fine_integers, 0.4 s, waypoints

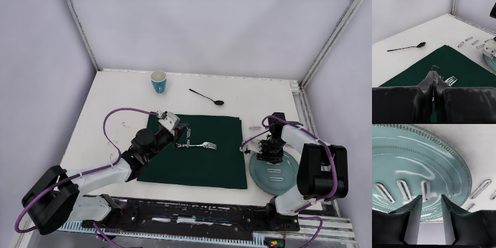R 251 -352 36, 2 1 -100, 100 -10 2, 32. L 293 32 218, 73 -68 -2, -68 -73 0, 1. Camera -162 28 930, 55 0 -84, 1 -100 1
25053,-35176,3564,23195,21078,362,3219,29265,3180,21844,18046,-7122,17640,68

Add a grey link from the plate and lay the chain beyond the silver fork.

24168,-35306,3504,23344,21212,-163,3260,29265,3181,21853,18033,-7141,17641,0
